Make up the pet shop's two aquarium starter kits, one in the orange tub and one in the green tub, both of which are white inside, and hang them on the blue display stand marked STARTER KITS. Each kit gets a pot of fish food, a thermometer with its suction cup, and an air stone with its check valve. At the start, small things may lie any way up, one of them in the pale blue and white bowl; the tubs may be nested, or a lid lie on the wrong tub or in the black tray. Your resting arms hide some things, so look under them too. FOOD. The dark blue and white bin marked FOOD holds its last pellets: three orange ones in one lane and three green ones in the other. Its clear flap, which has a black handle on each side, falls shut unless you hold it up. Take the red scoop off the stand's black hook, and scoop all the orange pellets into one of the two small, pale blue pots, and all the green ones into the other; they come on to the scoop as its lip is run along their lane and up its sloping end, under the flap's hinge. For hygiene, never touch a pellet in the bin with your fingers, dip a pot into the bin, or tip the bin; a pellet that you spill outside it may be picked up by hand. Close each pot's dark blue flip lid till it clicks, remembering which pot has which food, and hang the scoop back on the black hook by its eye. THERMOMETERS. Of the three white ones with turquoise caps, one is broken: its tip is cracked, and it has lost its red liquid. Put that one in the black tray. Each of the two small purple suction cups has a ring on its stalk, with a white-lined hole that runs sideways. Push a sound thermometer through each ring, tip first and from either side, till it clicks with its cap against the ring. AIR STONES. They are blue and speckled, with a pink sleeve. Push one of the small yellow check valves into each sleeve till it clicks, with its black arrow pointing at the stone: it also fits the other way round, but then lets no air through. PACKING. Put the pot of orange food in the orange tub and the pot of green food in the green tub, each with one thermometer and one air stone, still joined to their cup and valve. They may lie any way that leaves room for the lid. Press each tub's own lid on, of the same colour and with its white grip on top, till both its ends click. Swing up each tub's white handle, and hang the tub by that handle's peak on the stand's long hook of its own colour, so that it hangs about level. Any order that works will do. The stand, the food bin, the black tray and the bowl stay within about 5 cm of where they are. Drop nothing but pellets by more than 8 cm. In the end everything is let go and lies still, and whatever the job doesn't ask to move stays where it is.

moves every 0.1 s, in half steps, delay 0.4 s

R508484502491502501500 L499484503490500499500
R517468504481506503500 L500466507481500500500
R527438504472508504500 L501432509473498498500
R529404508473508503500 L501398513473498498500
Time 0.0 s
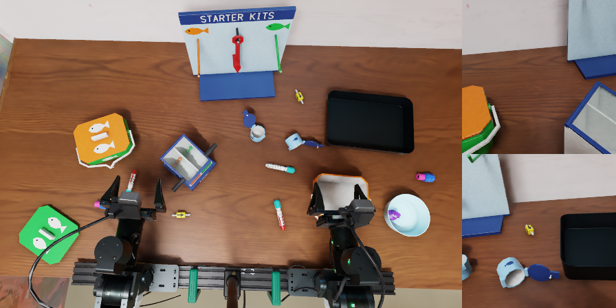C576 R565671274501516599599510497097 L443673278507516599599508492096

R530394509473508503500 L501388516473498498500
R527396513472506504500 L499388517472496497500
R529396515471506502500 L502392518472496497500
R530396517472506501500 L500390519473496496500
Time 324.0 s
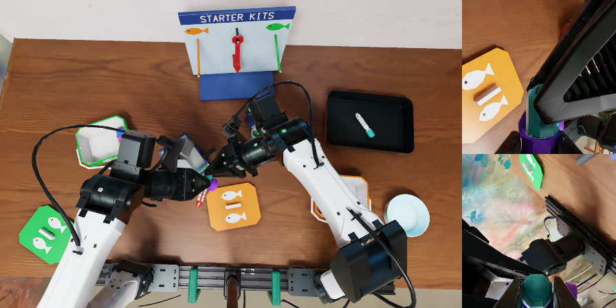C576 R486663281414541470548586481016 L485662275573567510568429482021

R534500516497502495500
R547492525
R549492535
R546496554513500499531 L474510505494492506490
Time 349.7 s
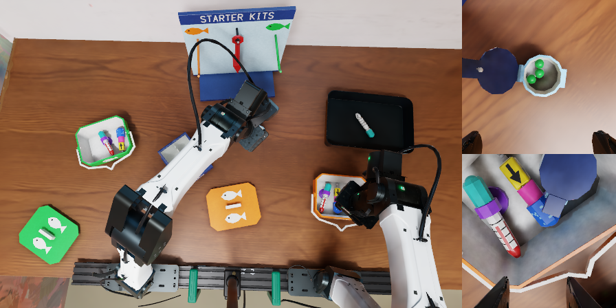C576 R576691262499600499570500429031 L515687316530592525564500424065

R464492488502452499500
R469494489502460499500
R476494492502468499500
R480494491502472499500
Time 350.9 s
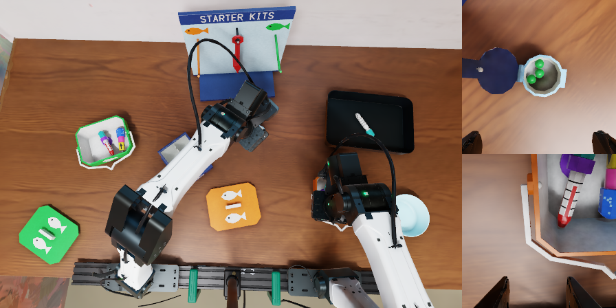C576 R560690261499600498599501485031 L515687316530592525564500424065

R498494494
R500496496
hold
hold
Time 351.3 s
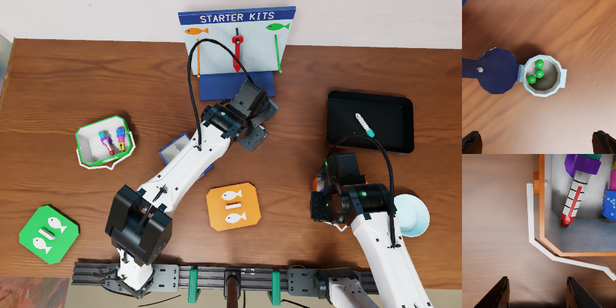C576 R559690261499600498599501487031 L515687316530592525564500424065

hold
R485500498500482500500
R468500499500466500500
R457500499500456500500
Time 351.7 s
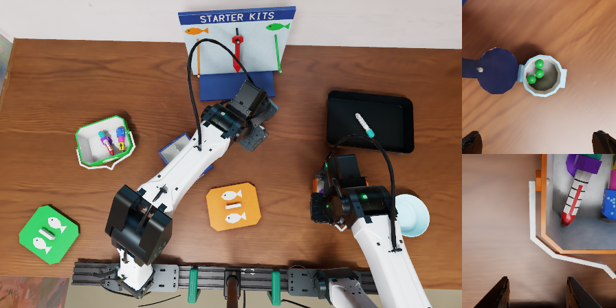C576 R559689260499600499599501489031 L515687316530592525564500424065

R455500500500452500500
R454500503500450500500
R452500507500450500500
R449502509501450502500
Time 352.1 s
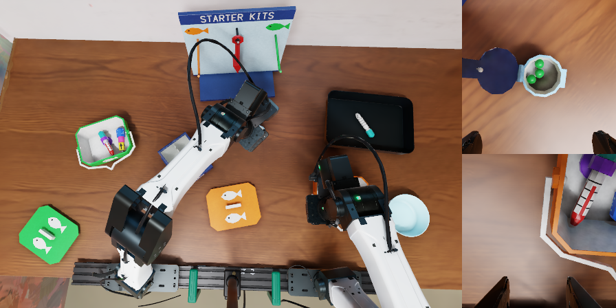C576 R555689259500600499600500500031 L515687316530592525564500424065

R447500513501450502500
R445498518504450502500
R441496523505450504500
R440494524505448504500
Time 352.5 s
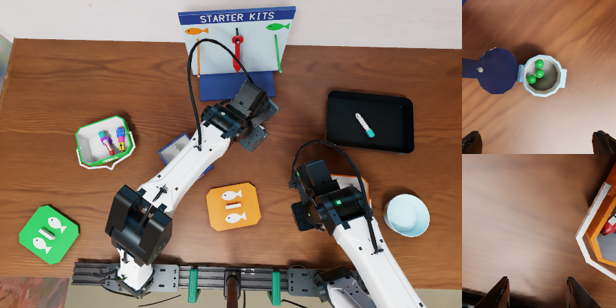C576 R547690257500600498596500528031 L515687316530592525564500424065

R438494526505448504500
R435496525505448504500
R435498525505448504500
R434500523505448504500
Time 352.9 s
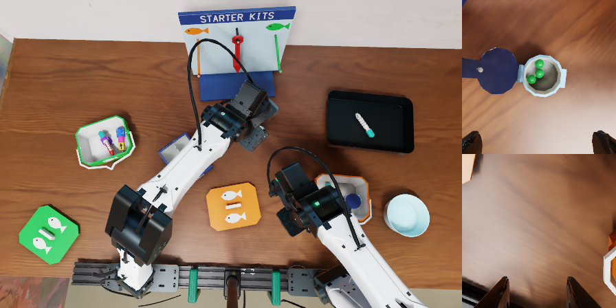C576 R539691256501600496585501553031 L515687316530592525564500424065

R434500523505448504500
R432500524503448505500
R432500524503448505500
R431502525503446505500
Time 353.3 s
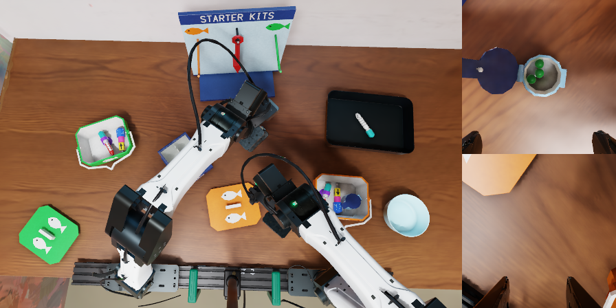C576 R530692257502600496566501575031 L515687316530592525564500424065

R430504524503446505500
R429506526503446505500
R429506526503448505500
R447502525503462505500
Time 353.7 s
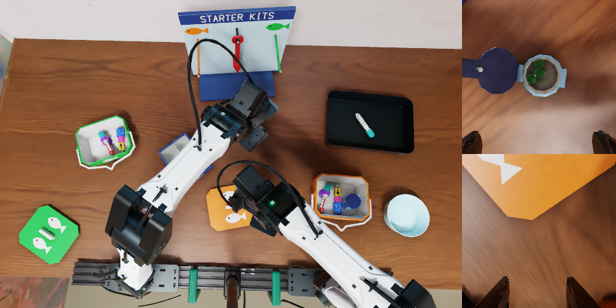C576 R521693257503600497543502590031 L515687316530592525564500424065

R451502524503466505500
R454504525503470505500
R451506524503470505500
R457504523503474505500
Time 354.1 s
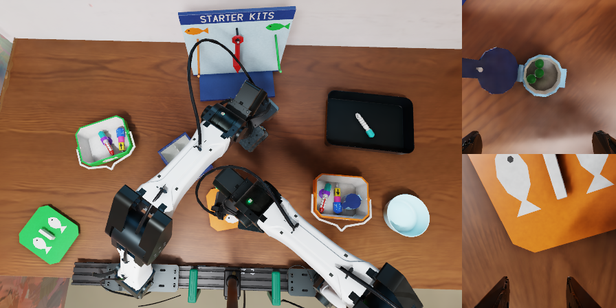C576 R513694258503600497520502598031 L515687316530592525564500424065

R462502522502480506500
R462502522502482506500
R462504519500484504500
R461504518500484504500
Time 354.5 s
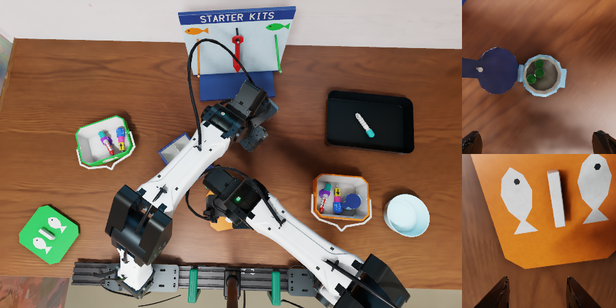C576 R508696260503600498501502600031 L515687316530592525564500424065

R461502518502484506500
R470502517502488506500
R476500515500494504500
R478500514
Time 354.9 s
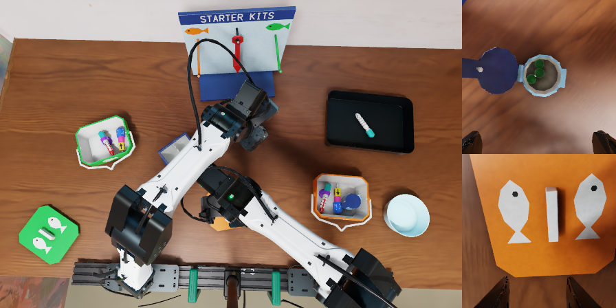C576 R505696261503600498492503600031 L515687316530592525564500424065

R478500514
R481502512
R481500512
R485500507
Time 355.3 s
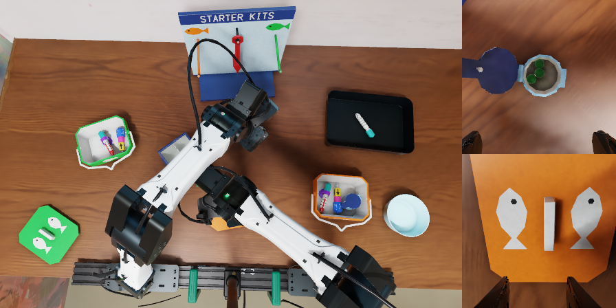C576 R503696261503600498486502599031 L515687316530592525564500424065

R490500506
R495500503
R496500500
hold
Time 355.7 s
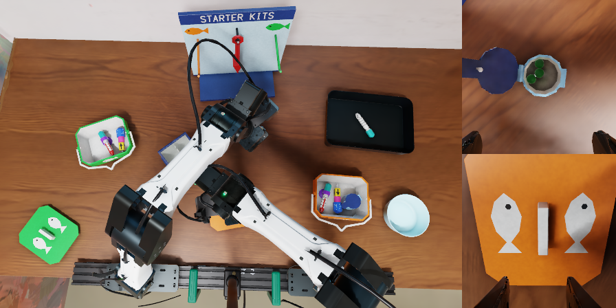C576 R502696263502600498486502599031 L515687316530592525564500424065

hold
R496516498501498502500
R494532499
R501552490499496498500
R514564481493496493500
R519558478492496491500
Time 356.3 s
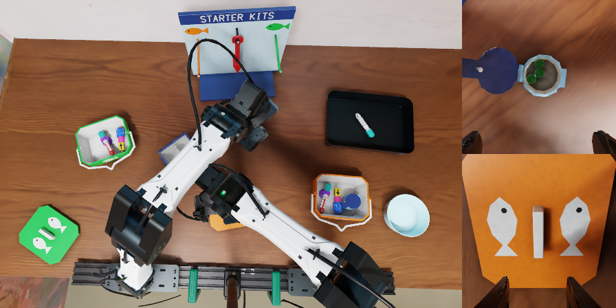C576 R501696264501600499486501599031 L515687316530592525564500424065

R519548481493496493500
R517542482496498493500
R517540482494498494500
R519538481493498493500
